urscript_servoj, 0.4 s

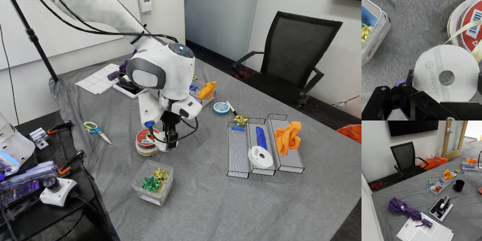R joints -5 36 -28 -112 22 131 -23, 473 -298 89, -17 10 -98, 40 91 2, 82. Camera 255 -730 624, 41 62 -67, 81 -58 -4
servoj([-0.0824, 0.6218, -0.4971, -1.9562, 0.3816, 2.2791, -0.4078])
rq_move(18)

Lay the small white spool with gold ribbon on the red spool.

servoj([0.0326, 0.4977, -0.5129, -2.1277, 0.2995, 2.3445, -0.4065])
rq_move(134)
